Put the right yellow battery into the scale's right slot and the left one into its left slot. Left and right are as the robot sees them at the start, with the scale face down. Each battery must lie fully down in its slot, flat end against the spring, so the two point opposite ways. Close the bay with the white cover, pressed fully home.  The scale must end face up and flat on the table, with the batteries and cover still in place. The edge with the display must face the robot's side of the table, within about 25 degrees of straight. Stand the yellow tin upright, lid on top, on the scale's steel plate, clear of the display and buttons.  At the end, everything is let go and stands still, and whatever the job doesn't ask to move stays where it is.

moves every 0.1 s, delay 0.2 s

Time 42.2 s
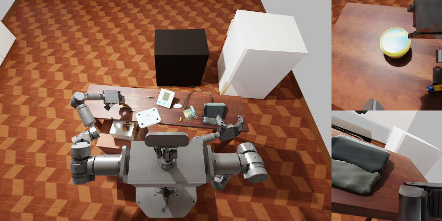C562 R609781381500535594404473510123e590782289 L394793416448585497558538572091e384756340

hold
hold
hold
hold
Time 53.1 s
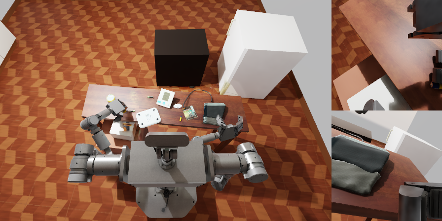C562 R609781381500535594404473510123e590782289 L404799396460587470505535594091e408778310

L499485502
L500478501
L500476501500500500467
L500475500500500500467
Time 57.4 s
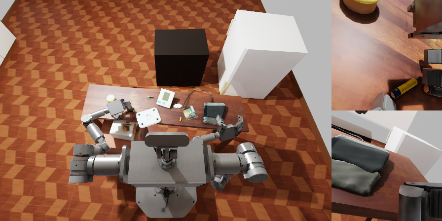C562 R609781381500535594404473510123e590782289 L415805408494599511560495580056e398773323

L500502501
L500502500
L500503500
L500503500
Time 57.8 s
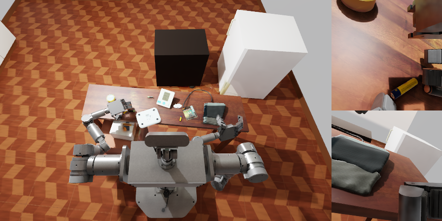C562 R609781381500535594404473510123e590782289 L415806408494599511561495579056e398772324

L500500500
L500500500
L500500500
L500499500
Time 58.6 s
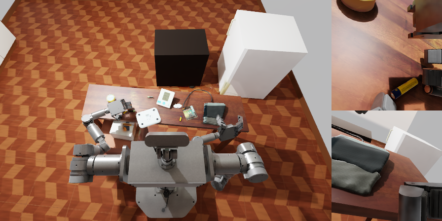C562 R609781381500535594404473510123e590782289 L415806408494599511561495579056e398772323

L497502499
L498502500
L500502500
L500503500500500500493
L499503501500500500493
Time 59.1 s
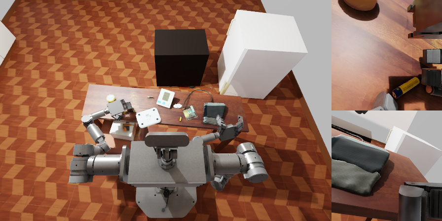C562 R609781381500535594404473510123e590782289 L415806407494599511560495580052e398773323

L499502500500499500496
hold
L500501500500500500493
hold
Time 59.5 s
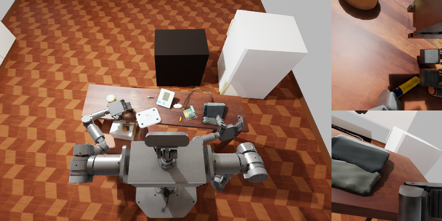C562 R609781381500535594404473510123e590782289 L415807408494599511560495580040e398773323

hold
hold
hold
hold
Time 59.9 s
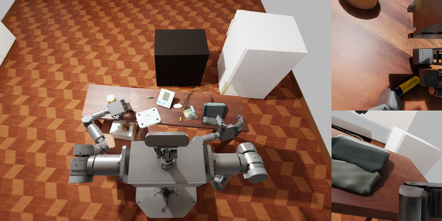C562 R609781381500535594404473510123e590782289 L415807408494599511560495580034e398773323

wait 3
L500498500
L500496500
L500492500
L500487500
L512484496499492500500
L524482493498484501500
L527483491498482501500
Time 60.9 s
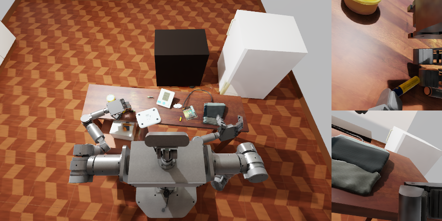C562 R609781381500535594404473510123e590782289 L415803407493599510557495582034e401773322

L527482491498482500500
L516490494498490500500
L504499498
hold
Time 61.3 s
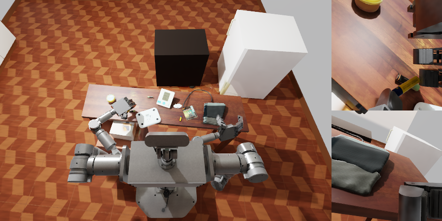C562 R609781381500535594404473510123e590782289 L426795404491599505536498593034e420776311

hold
hold
L501499501e500500500
L502497504502500500500e500500500
L503494508503499500500e500500500
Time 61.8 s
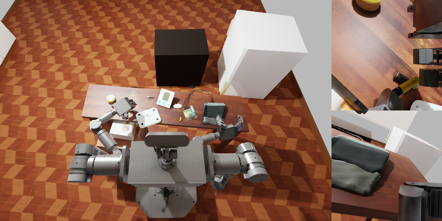C562 R609781381500535594404473510123e590782289 L427795404491599505535499594034e422776310

L505491512504498499500e501500500
L507489516505497499500e501499500
L509486518506496498500e501499499
L511483520507496498500e501499499
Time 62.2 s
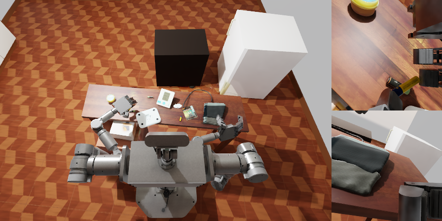C562 R609781381500535594404473510123e590782289 L428792408491599509533494594034e422776310

L512481522507495498500e501499500
L513479523507495497500e502499500
L514477522507494496500e502499500
L515476522507493496500e502499498
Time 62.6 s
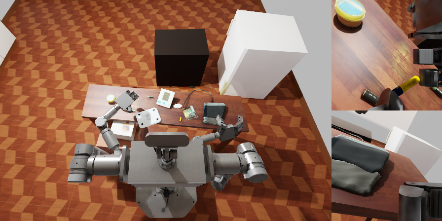C562 R609781381500535594404473510123e590782289 L433783419494598521525482595033e423775309

L516476521507493496500e501499498
L516475519507493495500e501499498
L516476516506492494500e502499498
L516478514504492494500e501499498
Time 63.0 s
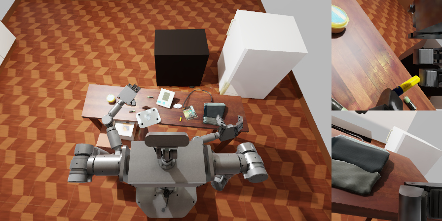C562 R609781381500535594404473510123e590782289 L440772428497595531513470594033e424775309

L516480512503492494500e501499499
L515483509502491494500e501499498
L515487506501491493500e500499497
L515492503500492493500e500500497
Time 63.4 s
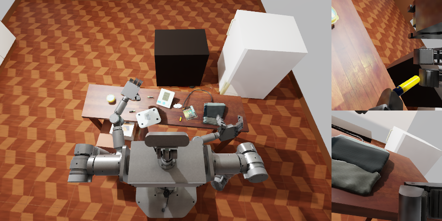C562 R609781381500535594404473510123e590782289 L445764433501593536500464593033e424775308

L515496499498492494500e499500497
L515500496496492495500e499500498
L515504493495492495500e499499498
L513509491494492496500e499500498
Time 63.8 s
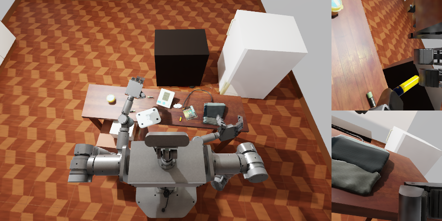C562 R609781381500535594404473510123e590782289 L453761433505594534482467593033e424774306

L512513487493492498500e499500498
L514517483492493497500e498500498
L512519481491494499500e497500498
L510521479491494500500e497500499
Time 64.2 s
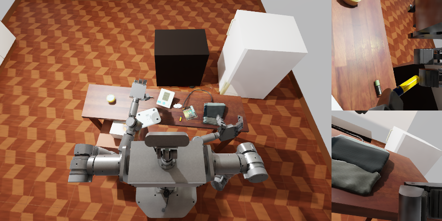C562 R609781381500535594404473510123e590782289 L458767428507597525470478593033e423774305

L510522477490494500500e497500499
L507523475490495502500e498500499
L506524473490496502500e497501498
L504523472491496503500e497500499
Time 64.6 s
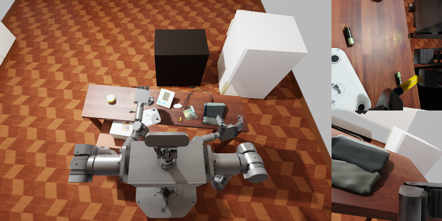C562 R609781381500535594404473510123e590782289 L462776418504599511462492592033e422774305

L502522473491496504500e497500499
L501521474491496504500e498500500
L500518475492497504500e497500500
L499516477494498504500e497500500
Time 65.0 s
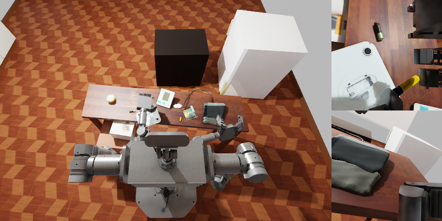C562 R609781381500535594404473510123e590782289 L464785408499600498457501590033e421774304

L499514479495498503500e497500499
L498511482495498504500e499500500
L498508486496498503500e500500501
L498506490497499502500e499500500
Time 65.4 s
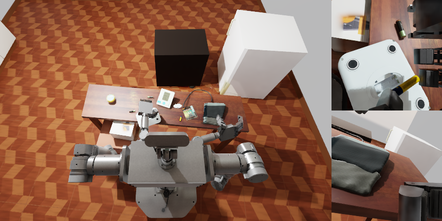C562 R609781381500535594404473510123e590782289 L463793397493599488453508588033e420775304

L499504495e499500500
L500501498e499500500
hold
hold
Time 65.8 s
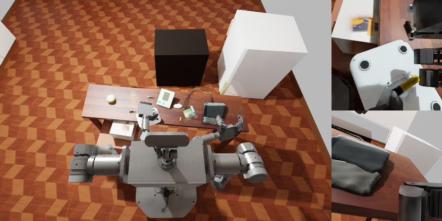C562 R609781381500535594404473510123e590782289 L463794395492599485452509587033e419775304

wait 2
L500507499e498501499
L501521496e494502496
L500523496e494503495
L499511498e497501497
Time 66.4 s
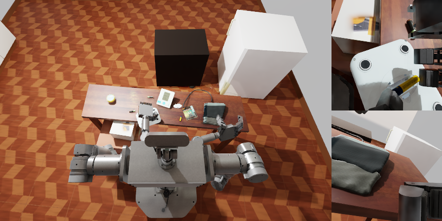C562 R609781381500535594404473510123e590782289 L463798394492599485452510587033e419775304

hold
hold
hold
hold
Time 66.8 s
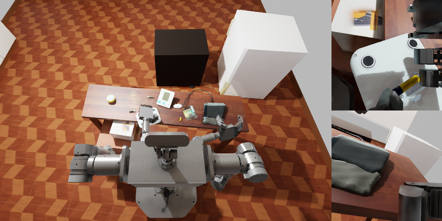C562 R609781381500535594404473510123e590782289 L463802393491598485452509587033e417775303

L501501500
L501502500
L501502500
L502502500
L501502500
L501502500
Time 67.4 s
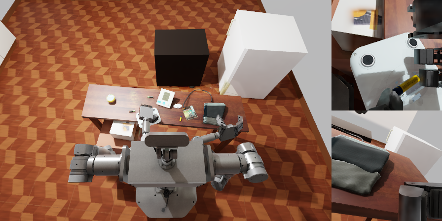C562 R609781381500535594404473510123e590782289 L463802394491598485452509587033e417775303

L501502500
L500502500
L500502500
L500502500
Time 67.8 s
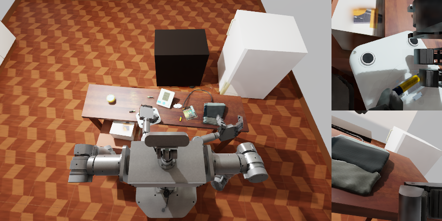C562 R609781381500535594404473510123e590782289 L463803394491598485452509587033e418775303

L500502500
L500502500
L500503500
L500500500
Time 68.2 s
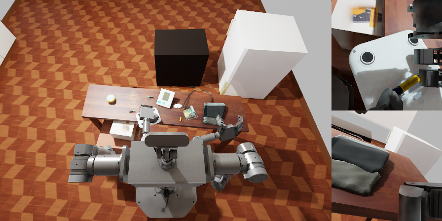C562 R609781381500535594404473510123e590782289 L463803394491599485452509587033e417775303

L500500500
hold
L500500500
L500499500
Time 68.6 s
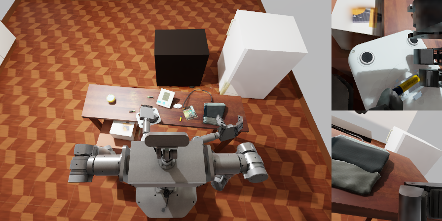C562 R609781381500535594404473510123e590782289 L463803394491599485452509588033e417775303

hold
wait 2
L500499500500500500513
L500499500500500500513
L500497500500500500522
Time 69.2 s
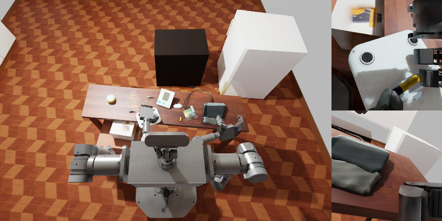C562 R609781381500535594404473510123e590782289 L463803394491598485453509588036e417775303

L500496500500500500519
L500494500500500500510
L500492500500500500505
L501493498504503506500
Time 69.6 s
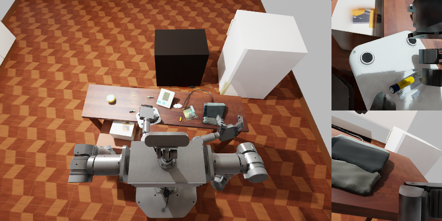C562 R609781381500535594404473510123e590782289 L464802393492598485453509588053e417775302

L503495497509506511500
L503495497510506512500
L502494498510506513500
L503495498510506513500
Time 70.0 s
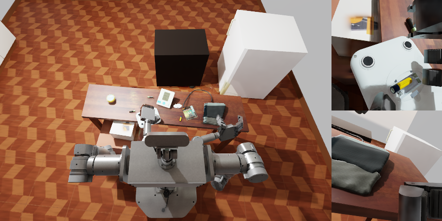C562 R609781381500535594404473510123e590782289 L464799393480598494457497590056e416776302

L503495497510506513500
L502498499507505509500
L500501502504503506500
L499503503502501503500
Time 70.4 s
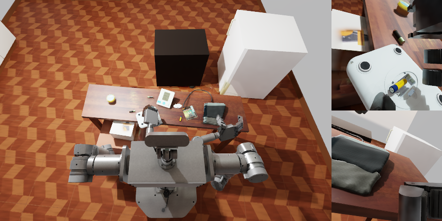C562 R609781381500535594404473510123e590782289 L466798391462592511469476592056e413776303

L499504504
L498502505
L498500506
L497500506
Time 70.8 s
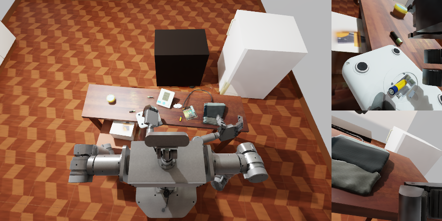C562 R609781381500535594404473510123e590782289 L465799393460591513470474592056e412776304

L497500506
L498500505
L499501504
L499502503
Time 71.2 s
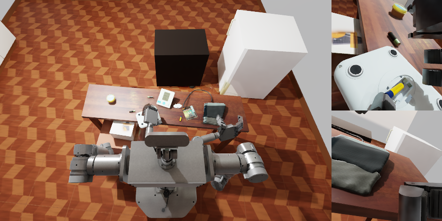C562 R609781381500535594404473510123e590782289 L464799395460591513470474592056e412775306

L499501503
L499501504
L499501503
L499501502
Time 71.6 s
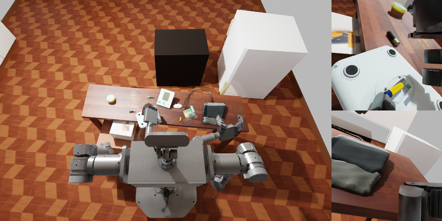C562 R609781381500535594404473510123e590782289 L464800397460591513470474592056e411775306

hold
L500494499
L500488498
L500492497499500500508
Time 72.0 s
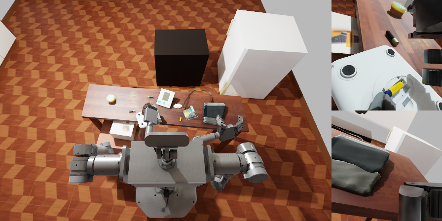C562 R609781381500535594404473510123e590782289 L464800397459591513470474592056e411775307

L500498496497500500508
L500499496497500501500
L501499496497500501500
L500499496
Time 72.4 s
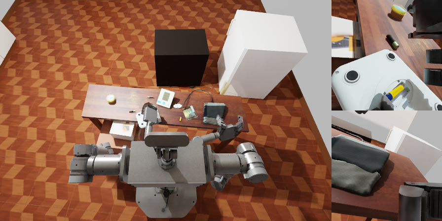C562 R609781381500535594404473510123e590782289 L463797396458590510470476592062e412775306

L500499497498500500500
L500499498
L500499498498500500500
L500499497
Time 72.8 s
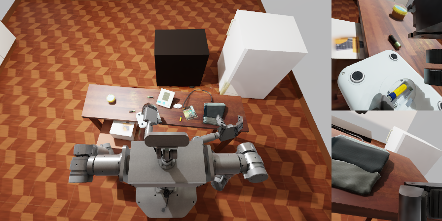C562 R609781381500535594404473510123e590782289 L463797395458590507470479593063e412776305

L500499498
L500499498498500500500
L500499498
L500499498498500500500
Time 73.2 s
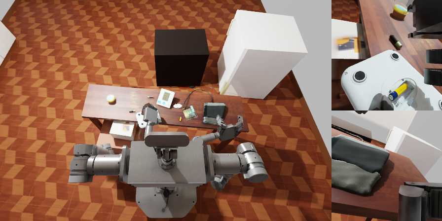C562 R609781381500535594404473510123e590782289 L464797394458591505470481594063e413776304

L500499497
L501500497499500500500
L500499498498500501500
L500499498
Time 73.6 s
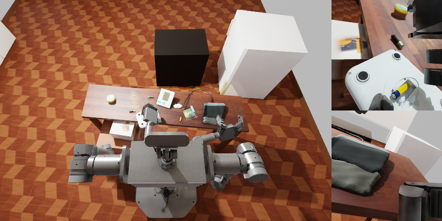C562 R609781381500535594404473510123e590782289 L464797393458591503471483594063e413776304

hold
hold
hold
hold
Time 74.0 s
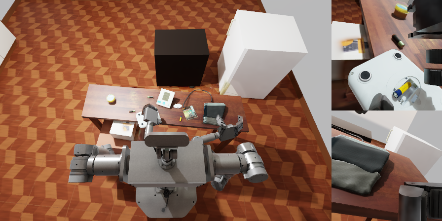C562 R609781381500535594404473510123e590782289 L464796392457590502471484594063e414776303

hold
L500498494496500501509
L500497488492501502510
L501498487491501501505
L501499488491500500500
L501498487491500501509
L501497486491500501509
